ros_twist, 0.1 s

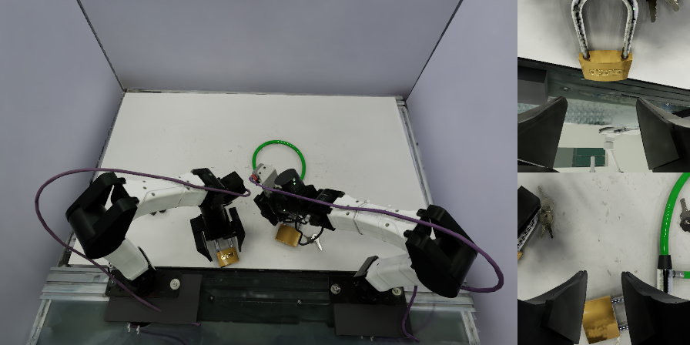R 211 -32 92, 42 60 -68, 82 -57 0, 38. L 88 90 57, -25 -8 -96, 36 -93 -1, 81. Camera -188 -23 925, 53 2 -85, 3 -100 -1

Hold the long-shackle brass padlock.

right_twist: {linear: {x: 0.000, y: 0.000, z: 0.000}, angular: {x: 0.00, y: 0.00, z: 0.00}}
right_gripper: {position: 0.038}
left_twist: {linear: {x: 0.008, y: -0.012, z: -0.069}, angular: {x: 0.00, y: 0.00, z: 0.00}}
left_gripper: {position: 0.082}
